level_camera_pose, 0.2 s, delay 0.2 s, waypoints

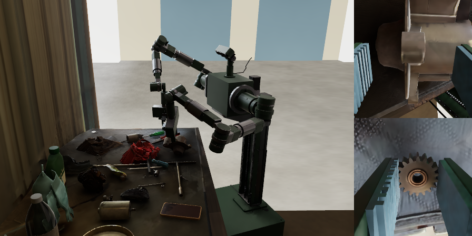R -76 788 1972, 2 100 7, -98 0 18, 23. L -15 690 1607, 8 89 45, 15 -46 88, 50. Camera 818, 0 34 94, 100 0 0
R481697743502600507402500518023 L496673652508589545515454588050

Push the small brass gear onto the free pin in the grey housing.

R481695743501600507402500519000 L496673652508589545515455588050
